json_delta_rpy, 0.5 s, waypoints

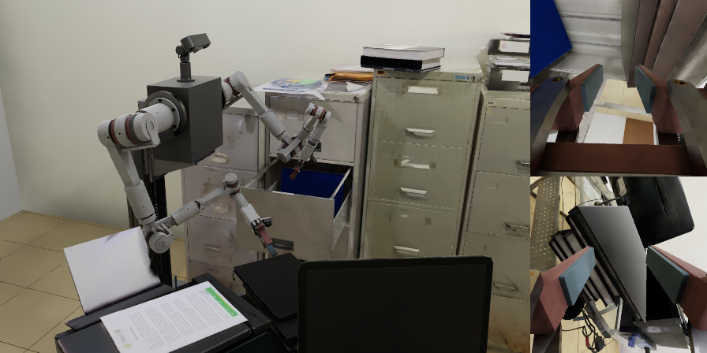R 420 -231 216, 70 -65 -29, -9 -49 87, 57. L 331 324 282, -45 16 -88, -1 -99 -17, 37. Camera 902 -1615 1007, -32 88 -34, 94 34 0

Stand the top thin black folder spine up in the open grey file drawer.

{"right": {"position": {"x": -24.5, "y": -22.3, "z": -31.2}, "rotation": {"roll": -29.5, "pitch": 5.1, "yaw": 1.2}, "grip": 0.71}, "left": {"position": {"x": 0.1, "y": 0.0, "z": 0.1}, "grip": 0.49}}
